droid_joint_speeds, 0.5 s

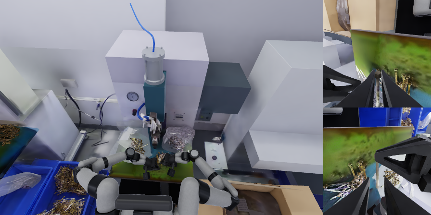R joints -12 55 -27 -120 -49 -53 -40, 357 -51 134, 4 68 -74, 4 73 68, 23. L joints -45 45 -70 -102 -56 -40 -20, 328 -16 110, -8 -66 -75, 4 74 -67, 10. Camera -122 -59 1201, 69 2 -72, 3 -100 0

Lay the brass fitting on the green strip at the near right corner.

[0.00, -0.09, -0.03, 0.05, -0.09, -0.03, -0.01, 0.73, 0.00, 0.00, 0.00, 0.00, 0.00, 0.00, 0.00, 0.97]
